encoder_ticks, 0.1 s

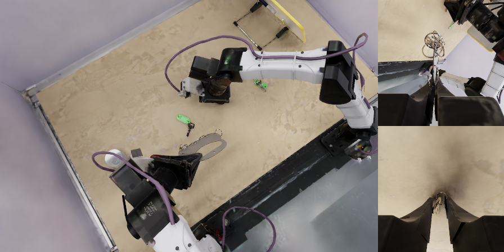R joints 41 136 114 -59 -2 -17, 347 -6 14, 6 11 -99, 85 -53 -1, 22. L joints 9 63 53 -61 45 -49, 208 198 199, 32 -66 -68, 64 -37 67, 2. Camera 159 252 809, 20 -14 -97, -55 -83 0
2516,3600,3340,1373,2026,1851,22,2154,2768,2648,1356,2556,1491,2

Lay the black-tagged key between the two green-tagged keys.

2514,3593,3341,1364,2025,1848,23,2154,2768,2648,1356,2556,1491,0
